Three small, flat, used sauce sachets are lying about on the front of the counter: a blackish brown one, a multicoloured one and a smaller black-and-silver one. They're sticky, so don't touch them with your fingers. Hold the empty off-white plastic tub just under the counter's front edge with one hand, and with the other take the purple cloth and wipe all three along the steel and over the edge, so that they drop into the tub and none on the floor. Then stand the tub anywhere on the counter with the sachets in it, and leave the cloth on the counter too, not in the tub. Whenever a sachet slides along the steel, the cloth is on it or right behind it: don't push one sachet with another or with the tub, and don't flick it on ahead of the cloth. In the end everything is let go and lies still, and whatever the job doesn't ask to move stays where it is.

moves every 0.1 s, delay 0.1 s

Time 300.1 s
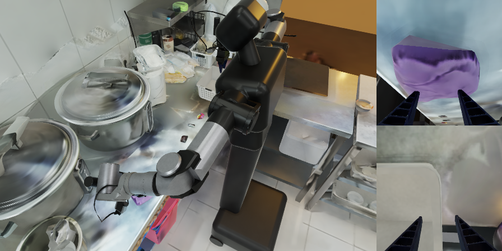C547 R555728583495599491548510587046e610641562 L452744386525588540415500553056e492656347

R500506500 L500506500
R500504500500499500460 L500504499500500500460
R500502500500499500460 L500503499500500500460
R500501500500499500468 L501503498499499499460
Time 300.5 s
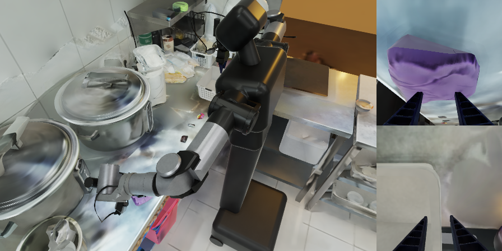C547 R555730583495599491547510588033e610642562 L452745387524588540415499553046e491657348

R500501500500500500487 L502503498499499499463
R500501500500500500490 L502503498499500499463
R500501500500500500490 L501503498500500500463
R500501500500500500490 L501502498
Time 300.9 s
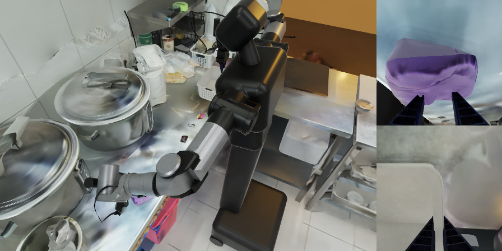C547 R555730583495599491547510588011e610642562 L452745387525588540415499553038e491658348

R500497500 L501502498
R500493500 L501502499
R500487500 L501502499
R500484500 L501502498
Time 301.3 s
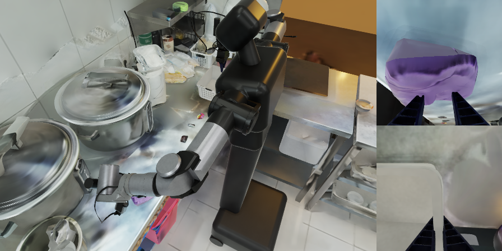C547 R555728583495599491547510588011e610641562 L452745387524588540415499553038e491658348

R499489499 L501502498
R500496499 L501502499
L501502499
R499498500 L501502498
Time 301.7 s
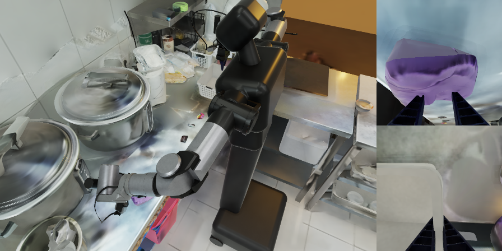C547 R555725583495599491547510588011e610639562 L452745387524588540415499553038e491658348

R498498500 L501502498
R498498500 L501502499
L501502499
L501502498
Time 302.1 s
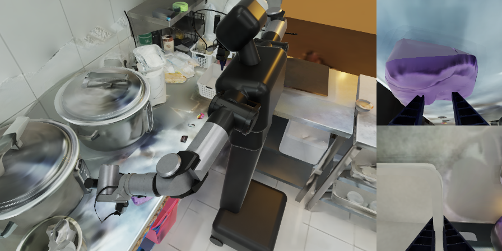C547 R555725583495599491547510588011e610638562 L452745387524588541415499553038e492657347

L501502498
L501502499
L501502499
L501502498
L501502498
R503499494 L501500501501499501490
R505498489 L501498504503499503490
R513497476499499498490 L500497512503500504490
R519495465498499497490 L499497520502500503490
R524496457497499496490 L499498526502499501490
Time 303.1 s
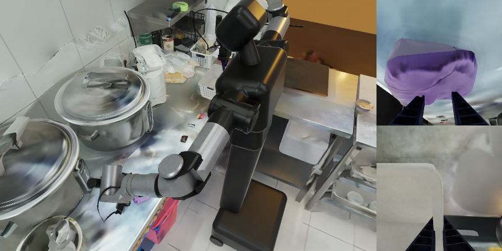C547 R558723576496599490547511588011e613633560 L452745390521588543415494552037e493657346

R525496454497499496490 L498498527
R524497453498498497490 L498498529501499500490
R523498454498498498490 L498498530
R524503453498499497490 L499499529
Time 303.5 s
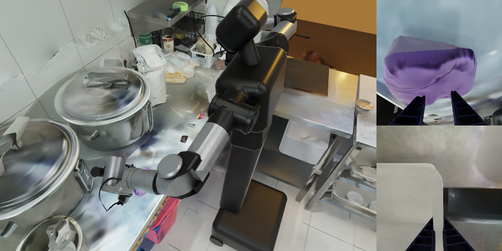C547 R568722558501599487546511588011e623637555 L451745399519588544414494551036e492658347

R524507454498499496490 L498499530501499501490
R523518457497498495490 L499499529
R521528462497499495490 L500498529
R517537467496499493490 L501498529501499500490
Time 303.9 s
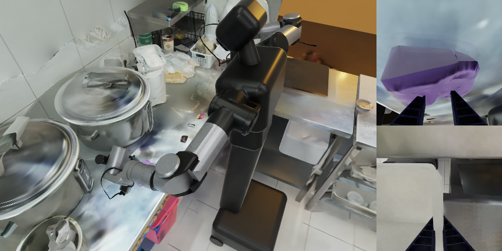C547 R577727541507599484546511588011e629642552 L451745410518588544413493549035e490660349

R513542472495498492490 L501499529
R508543482495498491490 L503499529500499499490
R504542488494499490490 L504499529
R499540492495499492490e485559500 L505498529
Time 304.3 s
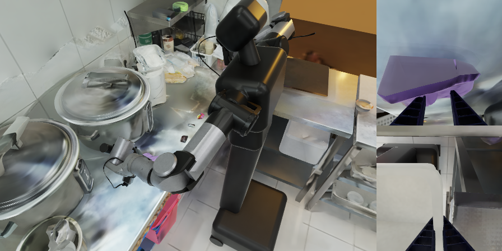C547 R581743532518596478546511588011e620644557 L451745421518588544412494547034e488662353

R496536493497499495490 L506498528501499500490
R497533498501501501490 L508499528
R497532499503501506490 L509499527
R494527497505501510490 L511499527501499500490
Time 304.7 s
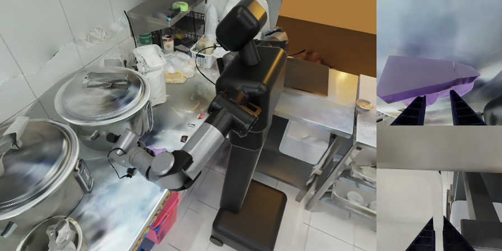C547 R579758531520595477546511588011e617661556 L453745432517588545411493546033e486665356

R488522493506502514490 L512498526
R483514485506502513490 L514499525500500500469
R480508479504501510490 L515499525500500500470
R477504470502500508490 L516499525500499499470
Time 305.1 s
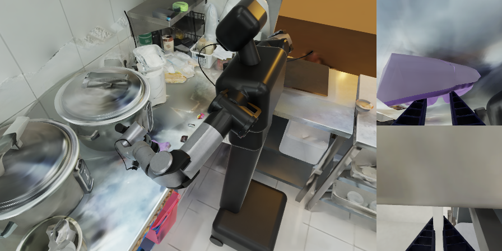C547 R573766529503599487546510588011e622665552 L457744442515588545411492544031e485667358

R479502466501500505490 L516499524
R478501461500500503490 L516500524
R476501461500500503490 L517500524501500500490
R476500458 L517499523
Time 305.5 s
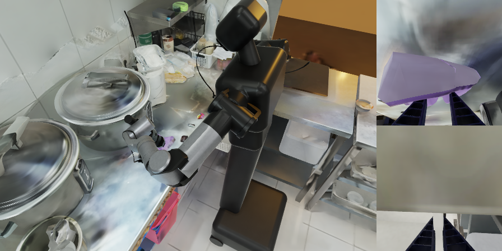C547 R564767516497599490546510588011e620677546 L463744452515588546410493543031e484670362

R477500458 L517499523500499499490
R476499456500499502490 L516500522
R476499456e474536474 L516500520
R476499454 L512500513
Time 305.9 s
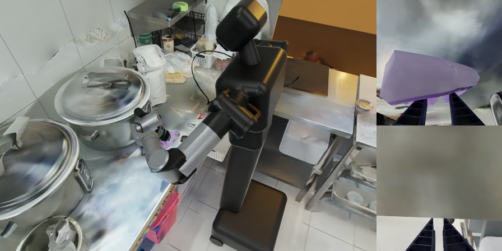C547 R556767503495599491546510588011e612690540 L468744460514587547409492541030e483673365

R476500455 L509500507
R477500455 L505501502
R477500455500500501490 L503501501
R478500458e463514480 L502501499
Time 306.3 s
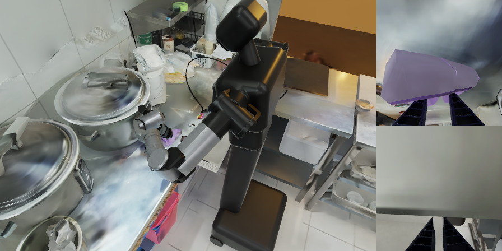C547 R546767485495599491546511588011e599702528 L471744464514587547409492542030e482675368

R480500460e463509484 L502501499
R486500473 L502501499
R491500482 L501501499
R497500493 L501501499
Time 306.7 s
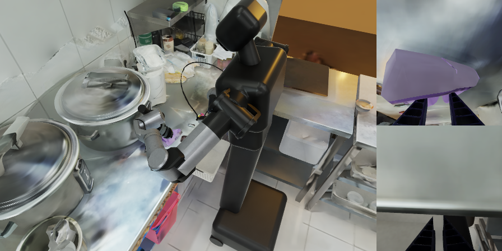C547 R538767470494599491546511588011e585707520 L471744464514587547409492542030e482675368

R498499496e495498504
Re496498505
hold
R501500498
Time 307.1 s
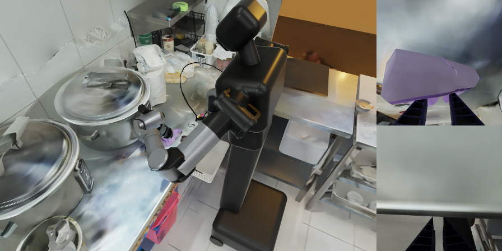C547 R537767469494599491546511588011e583707520 L471744464514587547409493542030e482675368

R501500498
hold
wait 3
L504500498
L507500496
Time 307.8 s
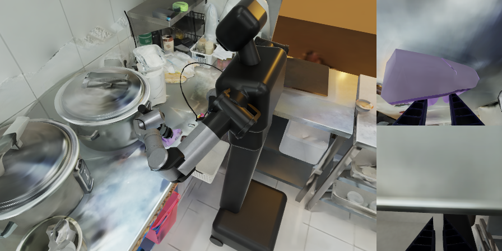C547 R538767468494599491546511588011e583707520 L471744464514587546409493542030e482675368

L516501492
Re491495512 L521501490
Re488494515 L527500488
R498500501 L529500486
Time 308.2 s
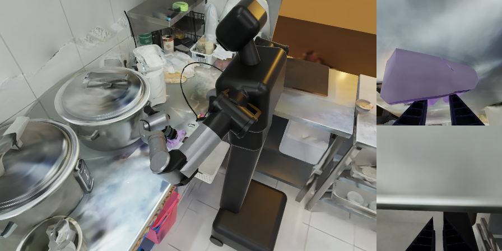C547 R538767468494599491546511588011e582706522 L478744461515587546409493542030e485675364

L530500486
L531500487
Re488492514 L531500487
Re486491516 L531500486
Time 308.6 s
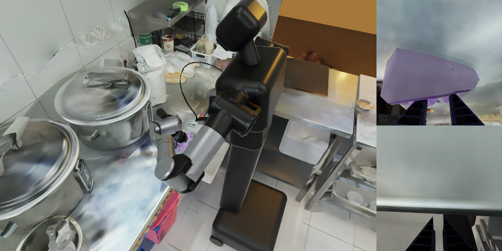C547 R537767468494599490546511588011e580706523 L490744456514587546409493542030e490674357

R499500502 L530500486
L530500486
L528500487
Re488492513 L527500488
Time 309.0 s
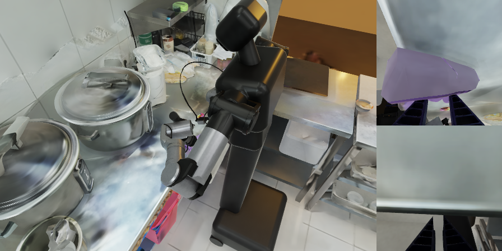C547 R537767468494599491546511588011e577704526 L502744451514587547409493542030e496673351

Re486490514 L519499491
R499500502 L512499494
L500499499
L492499502
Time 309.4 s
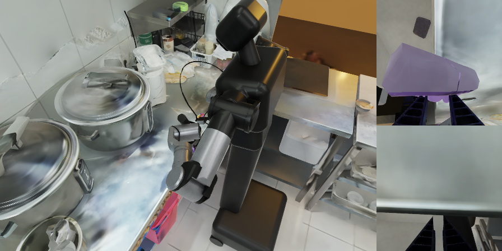C547 R537767468494599491546511588011e574702528 L509744448515587546409493542029e499673349

Re489492511 L477499507
Re487491512 L464500512500499502490
L455500514500497502490
L454500513500496502490
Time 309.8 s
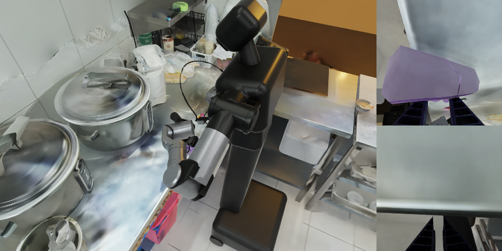C547 R537767468494599491546511588011e571701531 L501744451516587546409495542029e496674352

L452500513500495502490
Re490492508 L453500514500495501490
R502500504e492490513 L455501518500495502490
R503500509 L457501521500495502490
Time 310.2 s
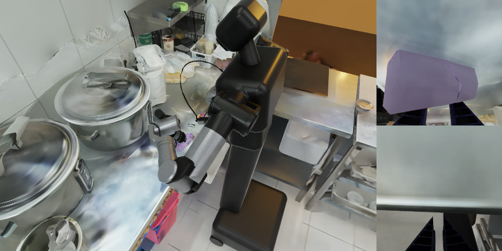C547 R537767468494599491546511588011e571699532 L485744458513587547407494537029e491677359

R510500517 L468501528500496501490
R514500524 L477501534499496501490
R517500530 L494501538
R517500531 L506501538
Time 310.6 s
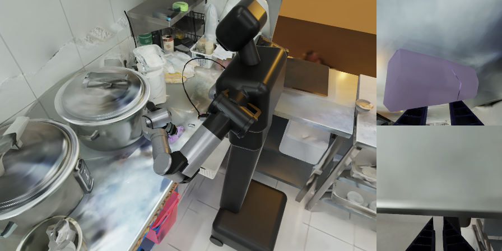C547 R542767477494599491545511589011e575695539 L474744470510587548405493532029e486683371

R517500530 L514501536
R516499527 L514501533
R511499518 L510501523
R507499512 L506501514
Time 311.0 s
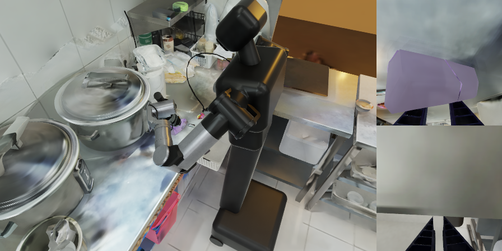C547 R548767488494599491545511589011e584688549 L479744484509587548405493532029e484688384

R503499504 L502501506
hold
hold
hold
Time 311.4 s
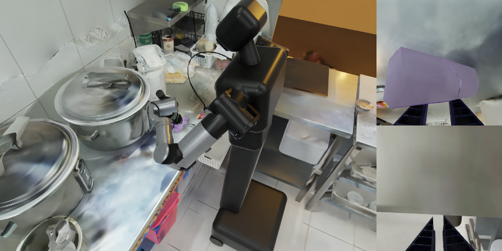C547 R549767491494599491545511589011e586686550 L480744487509587548406493532029e484689387

hold
hold
hold
hold
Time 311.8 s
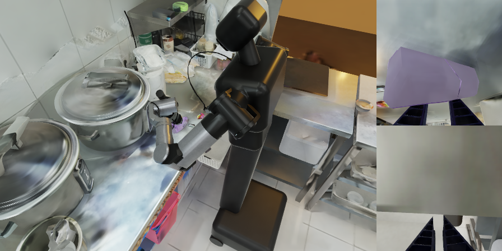C547 R549767490494599491546511588011e586686551 L480744487509587548405493532029e484689386

L502500497
L505500495
L512501489
L517501485
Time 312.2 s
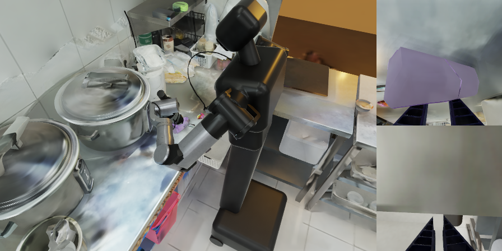C547 R549767490494599491546511588011e586686551 L482744486509587548405493532029e485689385

L521501481
L523501479
L524501478
L524501478
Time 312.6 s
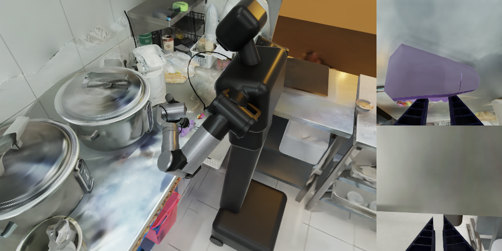C547 R549767490494599491546511588011e586686551 L491744479509587548406492532028e489690378

L524502478
L524502478
L525502478
L525502478
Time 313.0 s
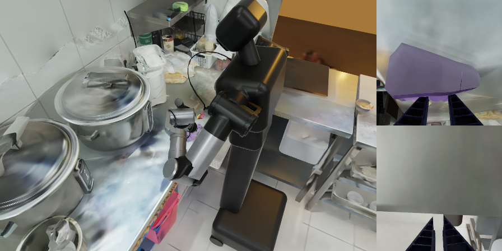C547 R549767490494599491546511588011e586686551 L500744472509587549405492532027e495691370

L526502478
L524500480500500500481
L523500481500500500483
L521500483500500499483
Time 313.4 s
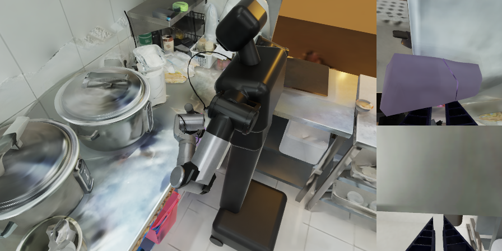C547 R549767490494599491546511588011e586686551 L510744463509587548406492532018e502691363

L515500488500500499483
L509500492
L499500498
L492500503
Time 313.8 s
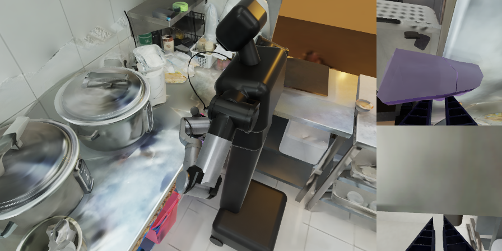C547 R549767490494599491546511588011e586686551 L515744459510587548405493532018e506691359

L478500511
L466500517
L457500521
L455501522
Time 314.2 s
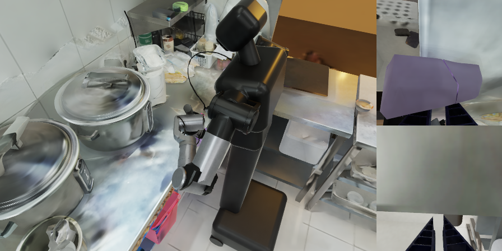C547 R549767490494599491546511588011e586686551 L509744464512587548406495533018e502692364

L456501526
L459501528
R502500503 L467501533
R503500507 L472500536
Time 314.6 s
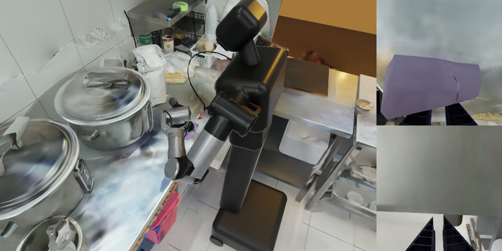C547 R549767491494599491546511588011e587685551 L494744476511587548406494533018e495694376

R508500515 L483500540500502501490
R511500521 L490501542500505501490
R514500526 L498501544500508500490
R515500527 L502500543500509500490
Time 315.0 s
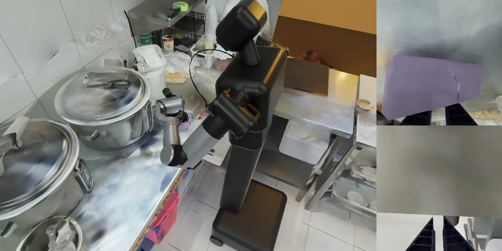C547 R553767497494599491546511588011e591679555 L489744493513587547408493538018e490695393

R514500527 L507500538499509500490
R513500525 L511501534499508500490
R509500517 L512501520500505500490
R506500511e512491501 L511501506500503500490
